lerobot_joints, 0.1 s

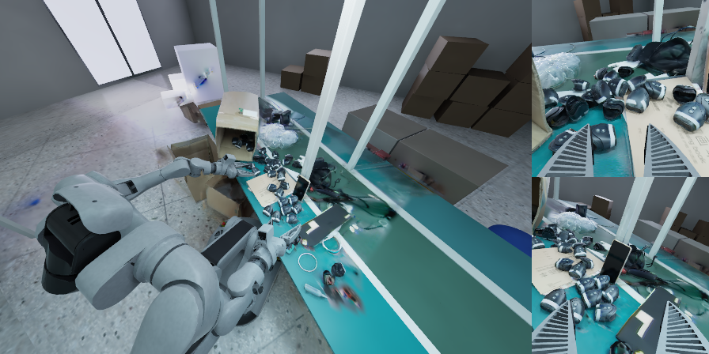R joints -156 5 4 -166 -21 -23 16, 356 -255 186, 92 1 -40, 14 -94 31, 119. L joints 78 47 21 -118 -41 39 1, 626 114 103, 76 -44 -48, -54 -84 -10, 72. Camera -2 -358 871, 59 33 -73, 50 -87 1
{"right_j1.pos": -156.3, "right_j2.pos": 5.2, "right_j3.pos": 4.4, "right_j4.pos": -166.3, "right_j5.pos": -21.4, "right_j6.pos": -23.3, "right_j7.pos": 16.3, "right_grip.pos": 99, "left_j1.pos": 78.4, "left_j2.pos": 47.0, "left_j3.pos": 20.8, "left_j4.pos": -117.8, "left_j5.pos": -41.2, "left_j6.pos": 39.1, "left_j7.pos": 0.6, "left_grip.pos": 60}

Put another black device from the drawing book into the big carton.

{"right_j1.pos": -156.3, "right_j2.pos": 5.2, "right_j3.pos": 4.4, "right_j4.pos": -166.3, "right_j5.pos": -21.4, "right_j6.pos": -23.3, "right_j7.pos": 16.3, "right_grip.pos": 99, "left_j1.pos": 77.8, "left_j2.pos": 47.9, "left_j3.pos": 22.0, "left_j4.pos": -117.0, "left_j5.pos": -40.4, "left_j6.pos": 37.1, "left_j7.pos": -2.7, "left_grip.pos": 62}
